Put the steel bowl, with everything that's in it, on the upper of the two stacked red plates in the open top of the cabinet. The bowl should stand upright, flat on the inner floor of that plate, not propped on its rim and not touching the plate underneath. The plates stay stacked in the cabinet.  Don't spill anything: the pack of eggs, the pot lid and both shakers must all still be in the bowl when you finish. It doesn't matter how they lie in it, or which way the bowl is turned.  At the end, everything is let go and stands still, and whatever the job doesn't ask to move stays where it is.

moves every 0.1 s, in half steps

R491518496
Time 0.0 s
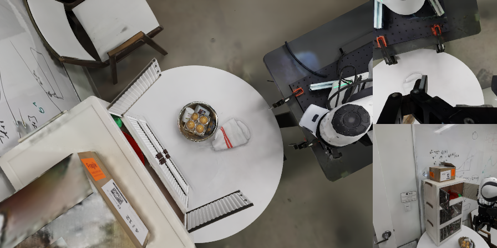C588 R611748247525596490522485404087e702661304

R481538492502500501500
R464570485503500502500
R450596480506498502500
R440622474509496504500
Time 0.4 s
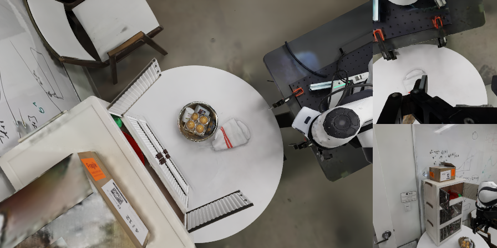C588 R606757245522597491521486403087e695657300

R434636469512494504500
R431646467514494505500
R429648466515494503500
R427650465518494505500
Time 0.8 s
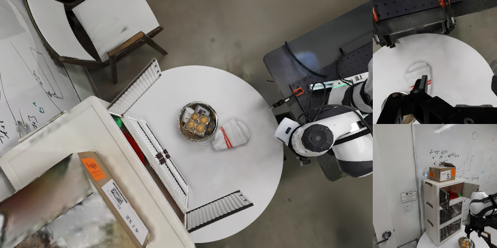C588 R597777241518598496522492403087e676650290

R427650462520494506500
R423648460523496509500
R420648454524498511500
R419650452527500514488
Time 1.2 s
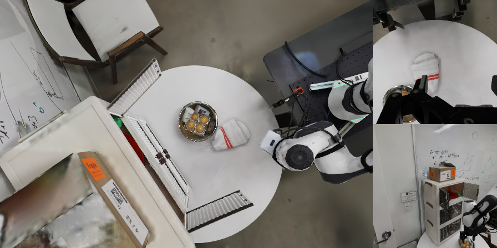C588 R588797237511599507525504403086e651649276

R417652451529500515488
R415652451529502518482
R410654450531502522491
R402652459535502524482
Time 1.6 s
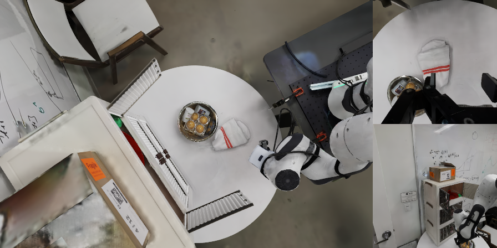C588 R578817231502598522525521406065e628659261

R395650466535502527490
R383646476537502528483
R375642484537500530491
R367636496537500530490
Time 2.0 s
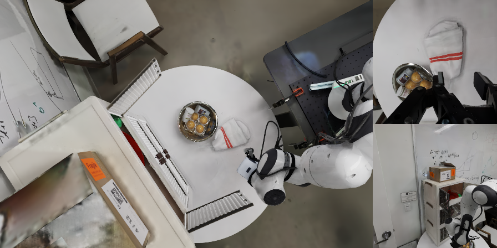C588 R565837228491592537522538410046e615676242

R363630505538500529500
R358624512537498528500
R355620517532498527500
R354616521531496526500
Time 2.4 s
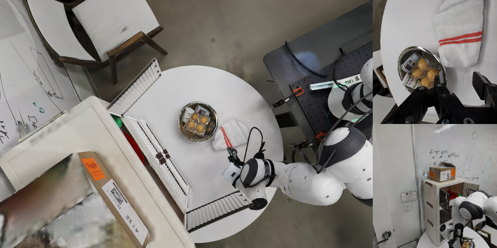C588 R548854231481584551517554417044e609698229

R355612524527496524500
R366600522524496521500
R377588517521496519500
R403568511516498516500
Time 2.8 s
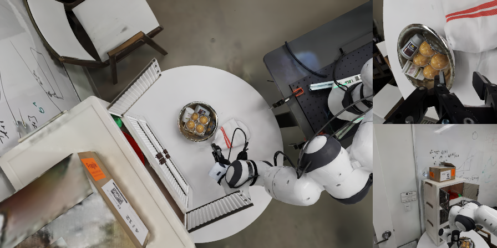C588 R532869235474577559514563424044e604718225

R422552507511500512500
R444530503508500510500
R463512501505500506500
R476502500504502505500
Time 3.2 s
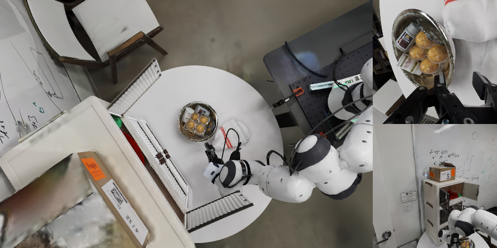C588 R525874235471575560513565425044e603727226

R483496500505502503500
R486494500
R489494502
R492498502
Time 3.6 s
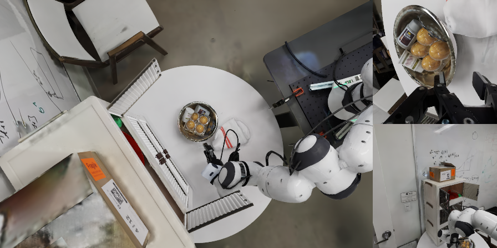C588 R524874235471573561512566426044e603728226

R496500502
hold
hold
hold
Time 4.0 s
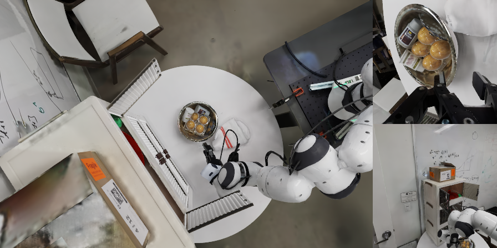C588 R523874236471573562511567427044e602729226

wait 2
R496512509
R492526519
R483544535499500502495
R477560545499500502495
R472562544497498501495
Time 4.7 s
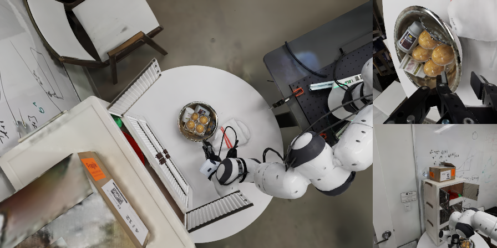C588 R522879241472572563510568427038e601733228

R470560537
R470550526496496502500
R473540515496494502500
R478526504496494502493
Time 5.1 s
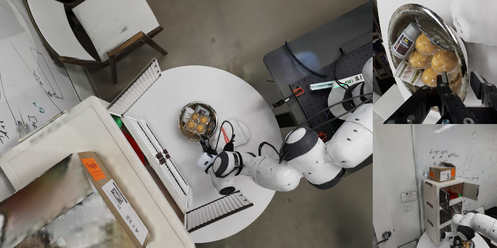C588 R520885247473572563509568427036e599740231

R485514497497492501493
R487508494497492501488
R490504493497494501493
R492502494497494501489
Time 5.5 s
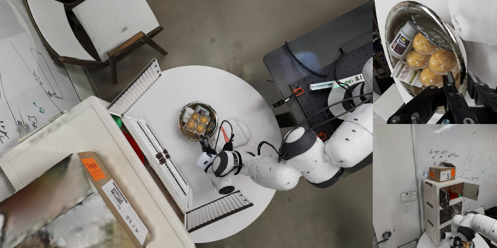C588 R519887247472572563509567427022e599742232

R492502494497494501494
R495502497498494499491e493498507
Re493496507
R500502500500498500492
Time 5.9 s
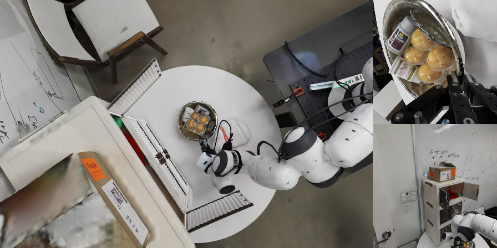C588 R518887246470572562511567427012e599742232

hold
R506502499498502499489
R506500499498502499491
R506500499498502499491
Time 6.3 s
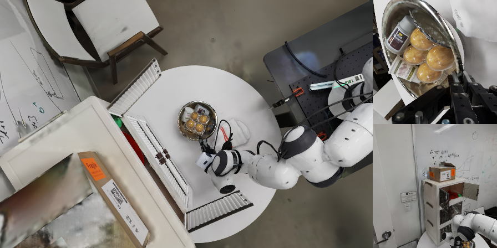C588 R518887246470573562512567427009e598742232

R506500499498502499491
R506500499
R506500499
R506500499
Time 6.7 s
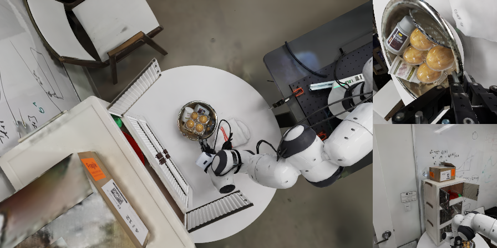C588 R518887246470573561512567426009e598741233

R506500499
R506500499
R506500499
R506500499
R506500499
R506500499
R504500501
R504500501
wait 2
R507484500
R511470498
R516442499504498501491
R516414499506494502491
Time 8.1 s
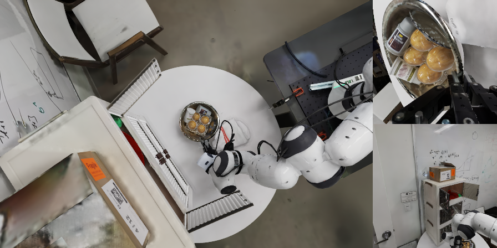C588 R521886245472574561512566426009e598738232

R511374502505484503491
R508344506505478503491
R505318518504472505491
R506304526504468505491
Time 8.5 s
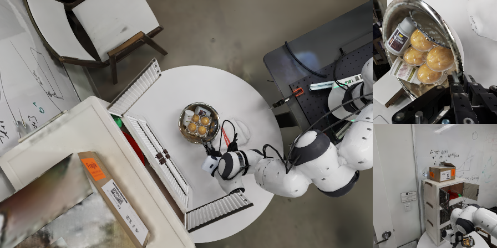C588 R522870243464573558521567429009e601722228

R507300532502466504491
R509300533503464502491
R508302530502464501491
R506304526501462503491
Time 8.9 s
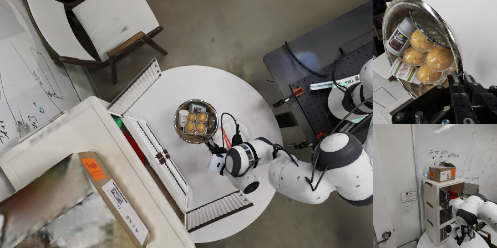C588 R521845246453572550534568435009e609701227

R505306521501462503491
R505308518499464504491
R503308514499464504491
R502310511498464503491
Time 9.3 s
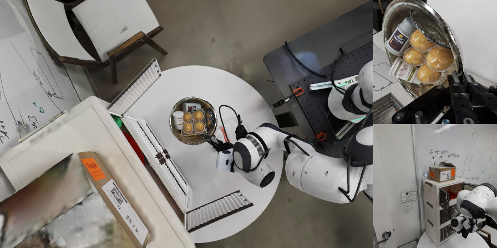C588 R522821247443572540547568444009e619683231

R498310511498464503491
R496310509498464503491
R494310508498462503491
R493310507498460503491
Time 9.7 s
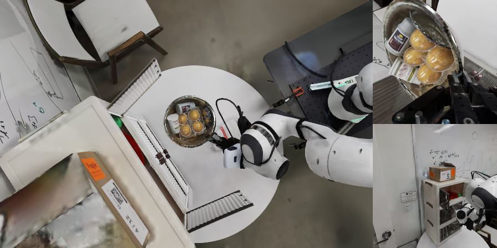C588 R521798248436571529555569453009e628666244

R490312508498460503491
R490312508496460502491e574402706
R487314508496460502491e573420722
R486314510498458503491
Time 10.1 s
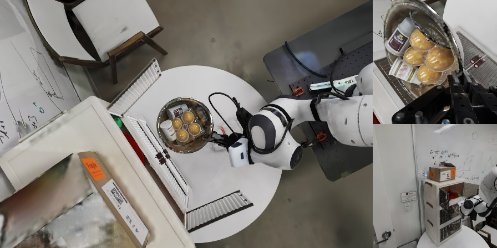C588 R519775247431571514564568464009e636654266

R476314517498460506491
R470316518498460506491
R465342515498462506491e554494644
R464370509498460506491e535502609
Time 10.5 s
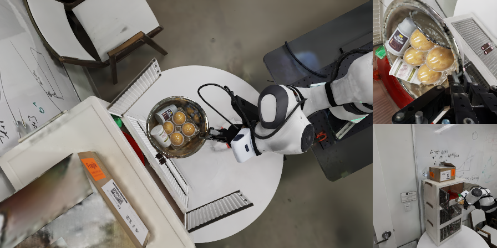C588 R515751249428570500568570477009e644649288

R461402504498458506491
R458424501498456506491
R455438498499458504491
R451444498500460507491
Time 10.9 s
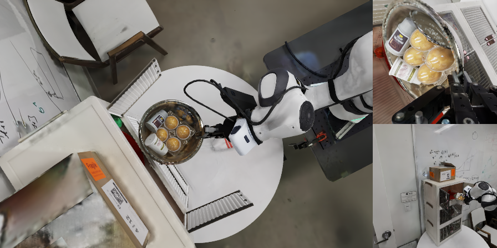C588 R512743249429569487571570489009e646650297

R447446495500462507491
R445446496499462509491
R433446495497462508491
R423450496498462506491
